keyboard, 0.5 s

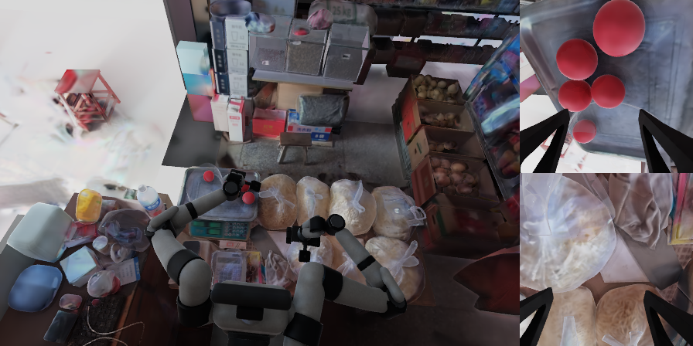R 198 1134 406, -4 100 1, -99 -4 9, 89. L -88 1097 652, -8 96 25, -22 23 -95, 69. Camera 1318, 2 83 55, 100 -2 0

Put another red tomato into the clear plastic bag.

L> d55 f41 s14 k5 e2 j3
